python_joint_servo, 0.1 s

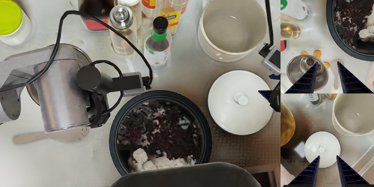R joints -11 -117 29 -132 -99 30 -102, 293 -306 154, 30 30 -91, 71 -70 0, 43. L joints -71 53 -55 -125 76 90 91, 305 73 163, 9 -17 -98, -99 -6 -8, 47. Camera 159 4 956, 18 -2 -98, -13 -99 0
right.servo_j([-0.191, -2.044, 0.509, -2.308, -1.724, 0.515, -1.788])
right.gripper.move(0.043)
left.servo_j([-1.239, 0.923, -0.953, -2.176, 1.330, 1.578, 1.580])
left.gripper.move(0.047)

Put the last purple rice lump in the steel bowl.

right.gripper.move(0.044)
left.servo_j([-1.433, 0.656, -1.064, -2.198, 1.352, 1.771, 1.439])
left.gripper.move(0.048)
